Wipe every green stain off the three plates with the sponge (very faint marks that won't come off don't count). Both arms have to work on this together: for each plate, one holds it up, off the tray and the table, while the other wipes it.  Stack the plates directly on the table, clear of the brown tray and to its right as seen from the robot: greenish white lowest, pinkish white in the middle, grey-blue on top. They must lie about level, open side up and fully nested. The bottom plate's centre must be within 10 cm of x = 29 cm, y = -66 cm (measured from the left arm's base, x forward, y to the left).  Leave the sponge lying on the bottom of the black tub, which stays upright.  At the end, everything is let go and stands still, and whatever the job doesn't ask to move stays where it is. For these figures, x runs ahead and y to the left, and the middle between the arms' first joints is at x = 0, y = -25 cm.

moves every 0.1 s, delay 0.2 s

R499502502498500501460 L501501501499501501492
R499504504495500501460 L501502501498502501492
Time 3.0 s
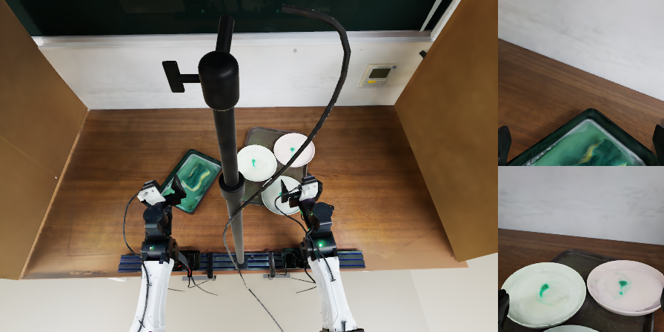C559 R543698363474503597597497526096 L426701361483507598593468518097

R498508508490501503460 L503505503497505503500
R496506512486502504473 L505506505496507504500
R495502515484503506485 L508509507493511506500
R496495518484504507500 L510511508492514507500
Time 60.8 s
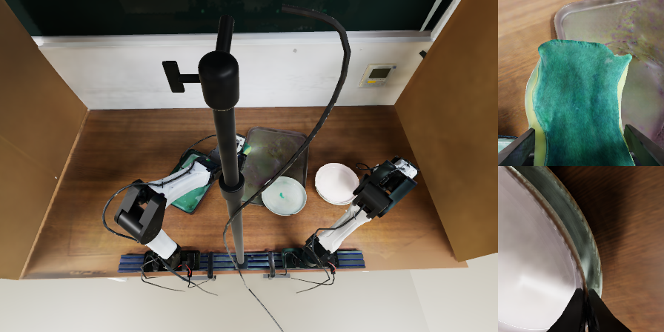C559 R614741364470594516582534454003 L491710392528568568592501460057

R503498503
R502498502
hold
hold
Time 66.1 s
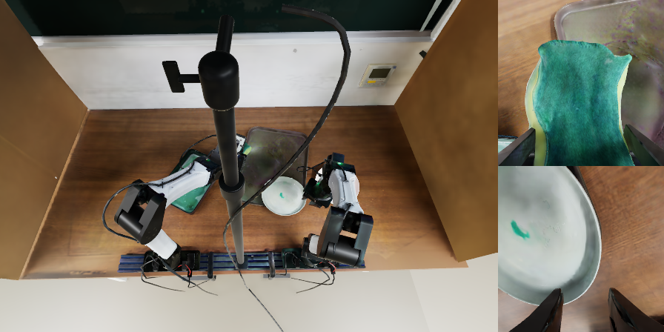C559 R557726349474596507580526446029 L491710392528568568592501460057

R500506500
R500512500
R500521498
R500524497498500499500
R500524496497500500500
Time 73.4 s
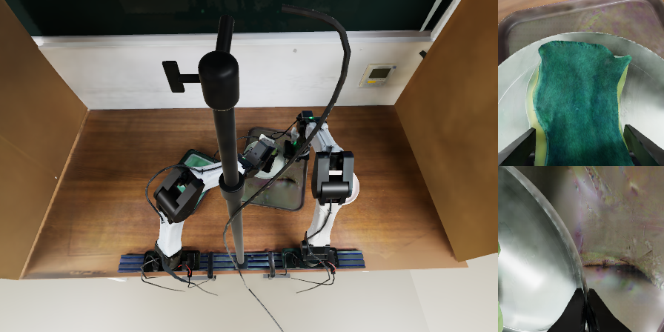C559 R541724393469595504595531493003 L518718396527568568592502461057

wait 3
L502510500
L503522501
L497525505496503500500
L488523506492505502500
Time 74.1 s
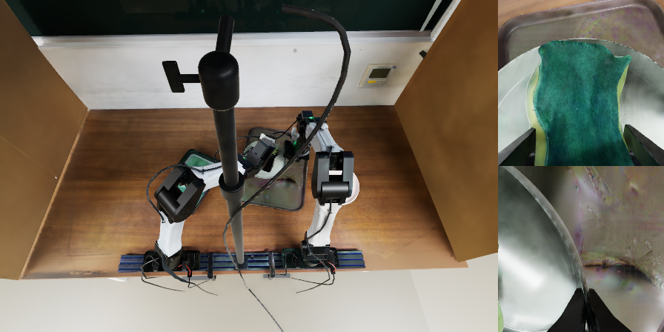C559 R541724393469595504595531493003 L519719398529566570592501461057

L482517501493508500500
L476512499496509499500
L484512488501510499500
L489510478505510500500
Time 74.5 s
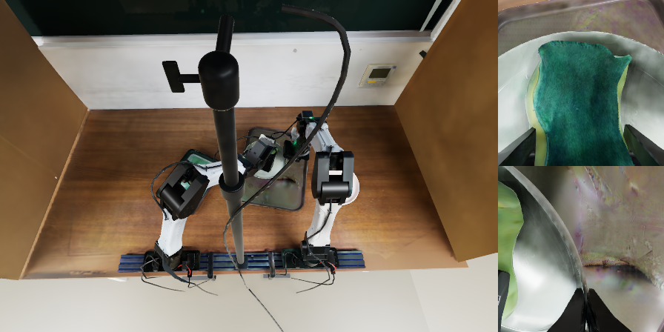C559 R541725393469595504595531493003 L518723400533567566590498457057

R500498500 L499509475504510504500
R501498500 L507511474502510508500
R501498501 L511512478497510511500
R500498501 L512513483493511512500
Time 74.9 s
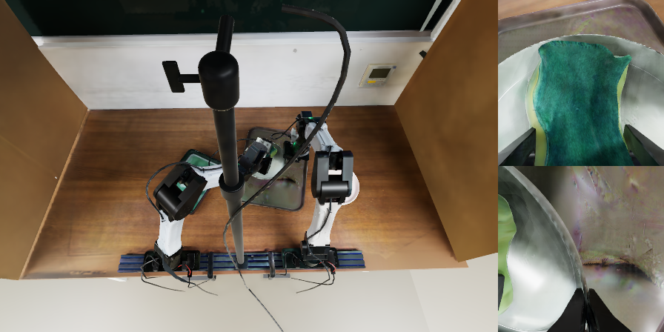C559 R541725393470595503595530493003 L518724397539562568588499452057

R499497501 L507512496492510510500
R499497501 L505512506493511507500
R499497501 L500512512496511501500
R498497501 L496514514498512496500
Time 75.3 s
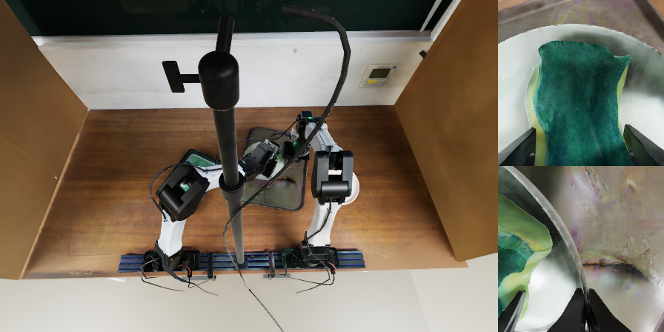C559 R542725393471596503595529493003 L522724395537568563584505446057

R498498500 L485515513500512493500
R498498499 L475517509500512492500
R498498497 L470519498496511498500
R497498496 L466520490493510503500
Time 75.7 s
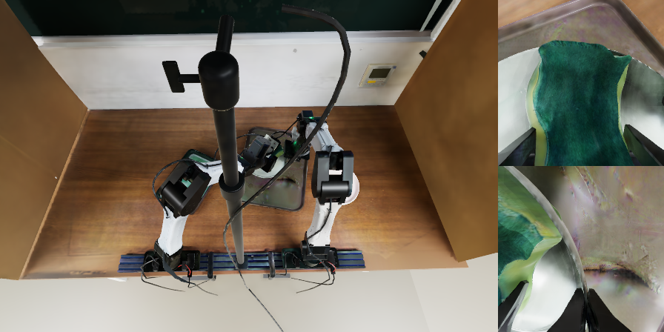C559 R542725394470595505595530492003 L524724400549563561578500437057

R497498496 L469520482491508510500
R498498499 L473520476490507514500
L485519473494507514500
R501499503 L496517473498508511500
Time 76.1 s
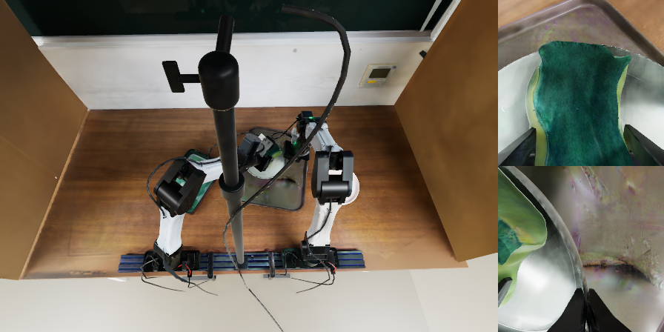C559 R541725392470595502595530492003 L520724398556564553570497429057

R501499503 L504517477502508507500
R501499503 L510517477505510503500
R500499503 L508518483503512501500
L502521489500512501500
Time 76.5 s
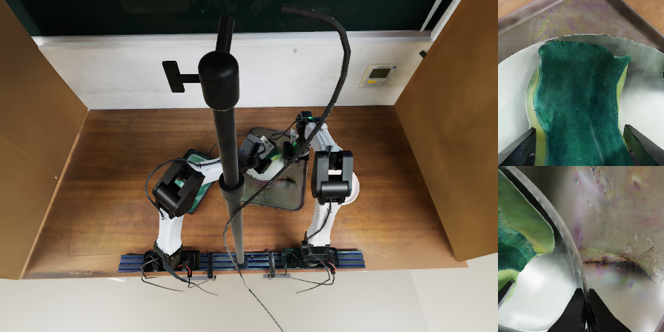C559 R541725393470595502595530494003 L521724397555563555568504427057

L497523499494512503500
L495525505488513505500
L486503499489508505500
R500499498 L476482491493502503500
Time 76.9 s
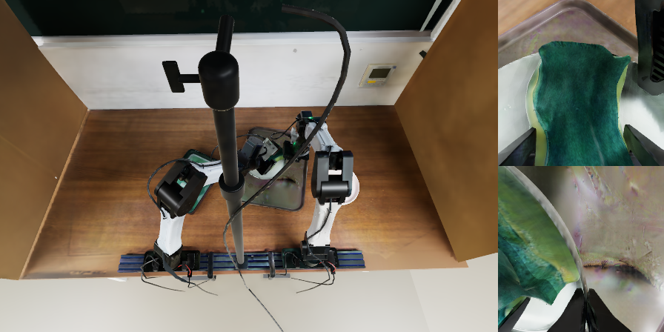C559 R541725393470595504595530492003 L524724398560563550561504421057

R500499497 L470461489496492502500
R502500499 L468442493498485500500
R504502499500499496497 L477448500501487498500
R505505499499500496497 L486463505503491497500
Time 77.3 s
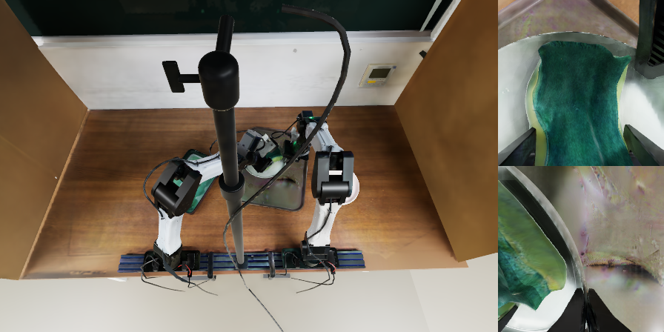C559 R540724393467594504594534492003 L519720395556570544561501421057

R505505499499500496497 L491482504502495497500
R504505499499500496497 L491494500500497499500
R503505499499500497497 L500500500500500500500
R502504499
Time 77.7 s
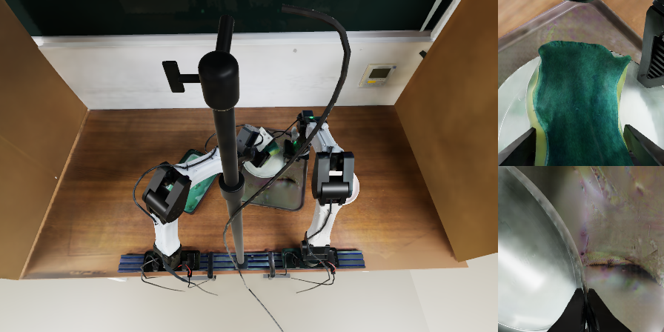C559 R541724393468595505594532492003 L517711396553569550568501427057

R501504499
R500503499 L498499501
R499503499 L498499501
R499503499 L498499501
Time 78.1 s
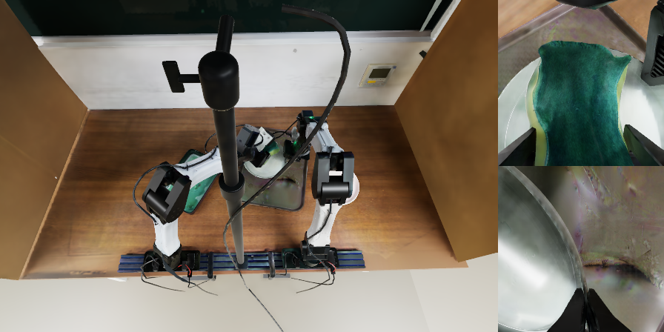C559 R542724393470595505595530492003 L516711396552569551568502427057

R499503499
R500503499
R500503499
R500503499
R500503499
R500502499
R500502499
R500503499
R500502499
R500502499
R500502499
R500502499
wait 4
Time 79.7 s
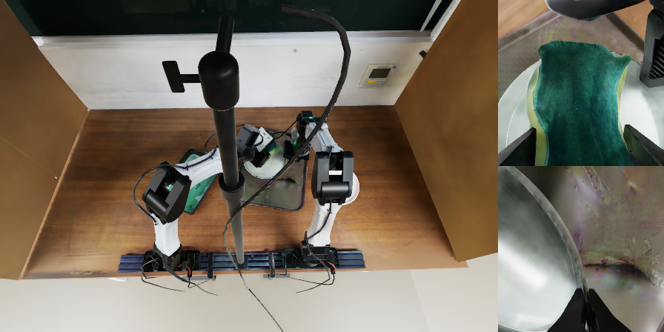C559 R541724393470595504595530492003 L517711396553569550568501427057

R507500497500501500497 L493501499500498500500
R513500495500502501497 L486502498
R525499491500505501497 L472505495500496500500
R537496490502507501497 L461508490500495500500
R538492490504506501497 L460507488500496500500
R537486491507505500497 L460506487500496500500
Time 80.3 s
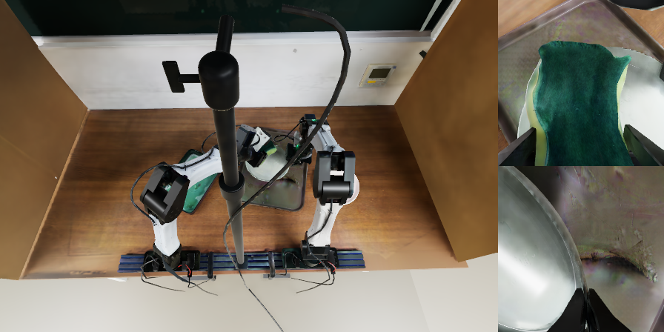C559 R546728389470595500594530487003 L512712396551569552570501429057

R537483492508505500497 L459507486500496500500
R540484491508505500497 L457509485500496500500
R530486495507503500497 L468507487
R530487493506503500497 L469508487499498500500
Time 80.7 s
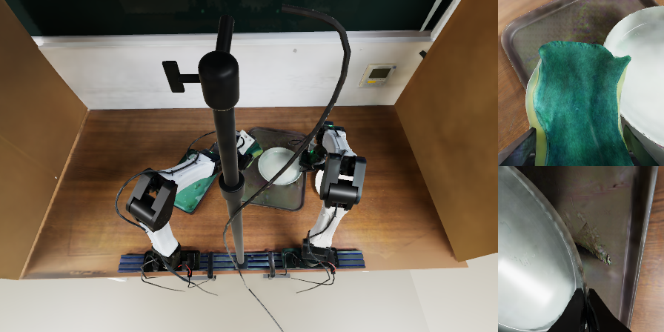C559 R560728383469595503592531477003 L496714395548568556575501434057

R533488491506504500497 L466509485499498500500
R539488488506505500497 L459511484499497500500
R531487492506504499497 L469509487
R530487492506503499497 L471509486500498500500
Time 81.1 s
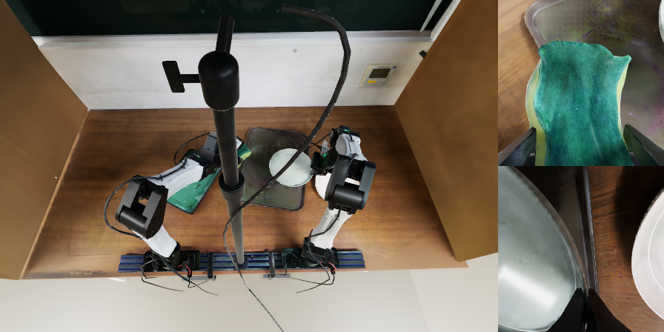C559 R571729380469595506590531470003 L484716393545569557578501438057

R533487489506504499497 L468510485500498499500
R539488486505505500497 L460512483499497500500
R530488490505503499497 L470510486
R530488492505503499497 L472511486500499500500
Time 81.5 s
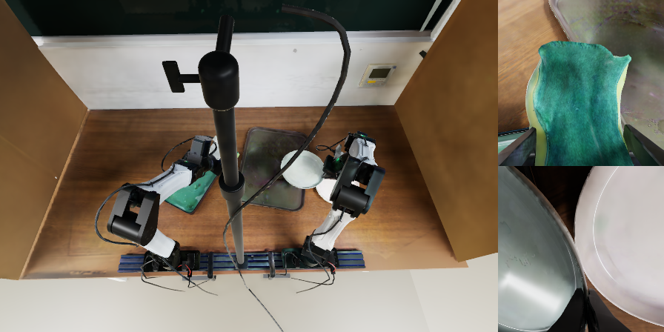C559 R582729375469595509587532463003 L473717391542568560582501442057

R534488491505503499497 L470513484499499500500
R542489489505505498497 L462514483499497500500
R535490496506503498497 L473511485
R535494498505502497497 L476515484499500499500
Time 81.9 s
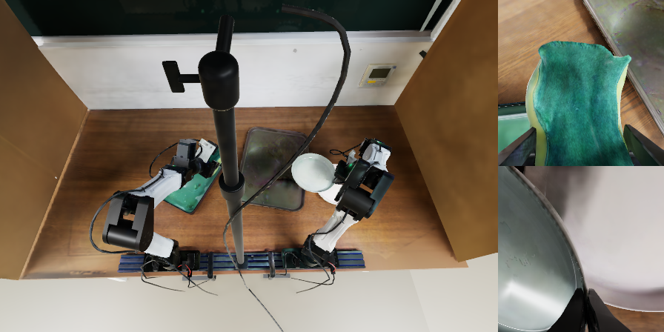C559 R592728369468594511584533457003 L461719390539568562584501446057

R537498495504502498497 L475520484499501499500
R542500492503504498497 L471524483499500499500
R542506492503502498497 L475530484
R538511494503500498497 L480536484
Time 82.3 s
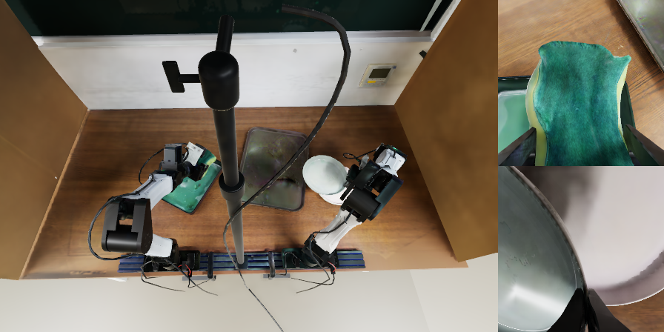C559 R602730365469594514581534453003 L450723388537567564586501450057

R531511496503499497497 L487538484497503500500
R524510499503498496497 L494542482495503499500
R520507502504498495497 L499538484496503499500
R517507502503498496497 L499536484495502499500
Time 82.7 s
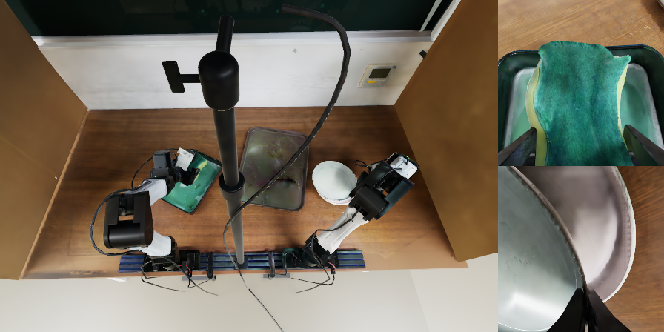C559 R609735362467593515580536451003 L443730388536565567587503450057

R513506500502499497497 L501530484494502499500
R510504500 L502526485495502499500
R508502500 L503523487496502499500
R507502499 L504524486496501498500
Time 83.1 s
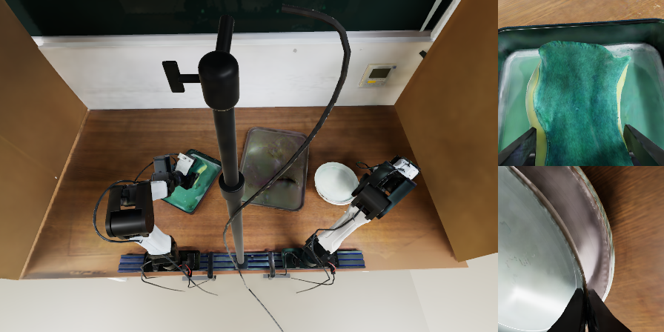C559 R612738363469594516581535453003 L442736387537566566586503449057

R506503499 L504524485496501498500
R506503498 L504523484495501498500
R505502498 L504523484495501498500
R505502498 L503521485495501499500
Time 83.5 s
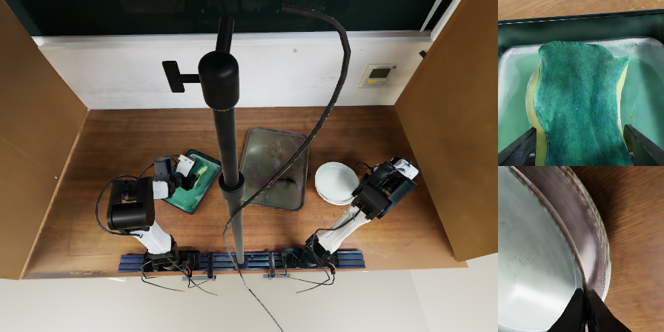C559 R613738363469594517581535453003 L442739388537565566586503449057

R505501498 L503518485495500499500
R505501498 L503515485495500499500
R504501498 L503514486496500499500
R503501499 L503514486496500499500
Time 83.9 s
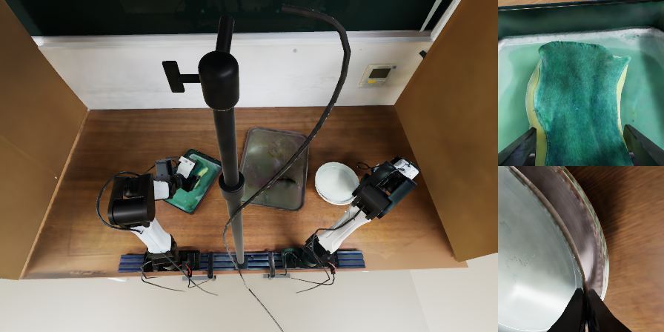C559 R613739363470594517581535453003 L442741387537566565586503448057

L503514485495500499500
L503514485495500499500
L503511489496500499500
L502506493
